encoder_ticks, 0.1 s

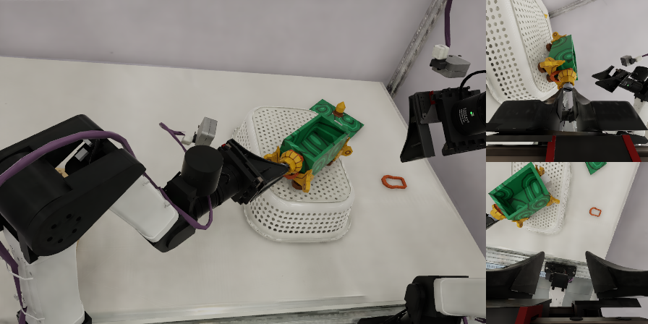R joints -5 61 80 -74 -9 -12, 219 -300 267, 56 11 -82, 18 -98 0, 90. L joints -50 94 30 61 2 -75, 254 -59 169, 62 -78 -4, -17 -18 97, 20. Camera -249 190 731, 66 -24 -71, -15 -97 19
1992,2746,2956,1208,1946,1911,90,1476,3113,2393,2739,2065,1193,20

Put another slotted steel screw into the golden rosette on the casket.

1992,2746,2956,1208,1946,1911,91,1479,3120,2404,2726,2069,1196,0
